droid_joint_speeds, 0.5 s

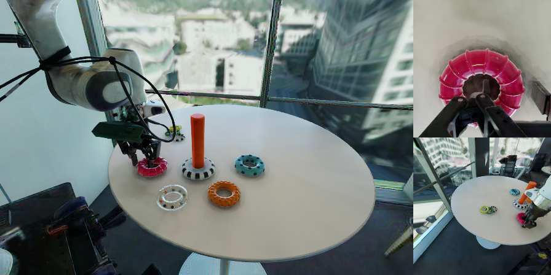R joints 10 12 7 -152 -5 165 -12, 398 135 14, 0 0 -100, -58 82 0, 52. Camera 212 -419 417, 55 68 -48, 78 -63 1

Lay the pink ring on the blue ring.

[0.00, 0.01, 0.00, 0.00, 0.00, 0.00, 0.00, 0.86]
